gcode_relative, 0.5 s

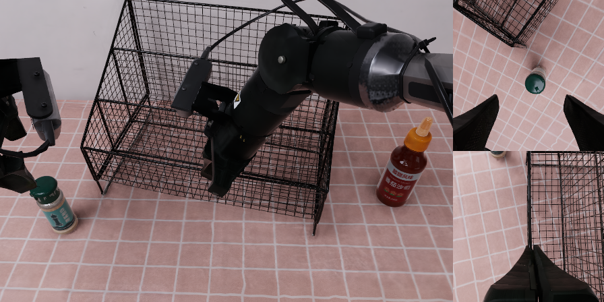R 361 40 119, 16 40 -90, 97 -24 6, 2. L 345 278 165, 20 -5 -98, -90 -40 -16, 77. Camera 26 12 510, 69 1 -73, 0 -100 -2

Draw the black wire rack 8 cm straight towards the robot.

T1 G91 G1 X-28.8 Y1.1 Z1.1 A-0.2 B0.0 C0.0 S0.0
T2 G91 G1 X0.0 Y0.0 Z0.0 A0.0 B0.0 C0.0 S77.1
